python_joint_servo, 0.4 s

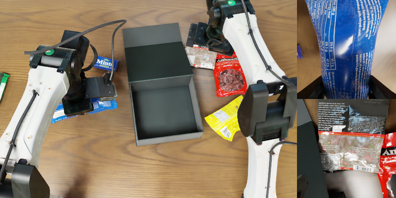R joints 11 134 122 -68 -2 23, 493 -154 97, 19 6 -98, -21 -97 -10, 90. L joints -10 94 80 -77 0 66, 286 203 149, -1 1 -100, -97 -26 1, 45. Camera 32 27 901, 34 0 -94, 0 -100 0
right.servo_j([0.190, 2.333, 2.138, -1.184, -0.031, 0.409])
right.gripper.move(0.090)
left.servo_j([-0.179, 1.647, 1.399, -1.345, 0.004, 1.149])
left.gripper.move(0.045)

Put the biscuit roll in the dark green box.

right.servo_j([0.144, 2.405, 2.158, -1.048, -0.096, 0.460])
left.servo_j([-0.521, 1.868, 1.701, -1.418, 0.008, 0.918])
left.gripper.move(0.043)
